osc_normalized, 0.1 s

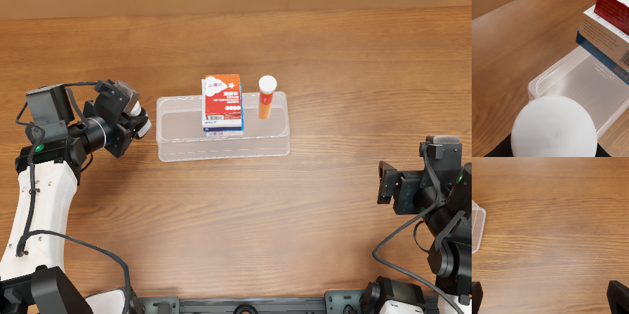R 235 -280 235, 76 0 -65, 0 -100 0, 93. L 376 219 183, 60 -52 -61, -65 -76 1, 33. Camera 30 31 907, 33 -1 -94, -3 -100 0

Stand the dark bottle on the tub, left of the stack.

[0.000, 0.000, 0.000, 0.000, 0.000, 0.000, -0.94, 0.029, -0.056, 0.008, -0.003, -0.006, -0.005, 0.46]
